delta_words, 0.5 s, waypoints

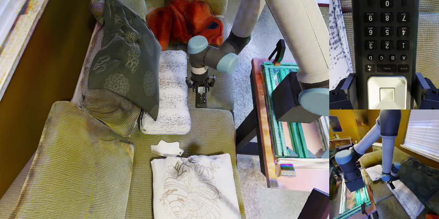R 176 884 554, 19 98 -9, 98 -20 -6, 50. Camera 1154, 0 89 45, 100 0 0

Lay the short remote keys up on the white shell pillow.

R left 92 down 45 near 165 tipaway 4 tipleft 2 close 40
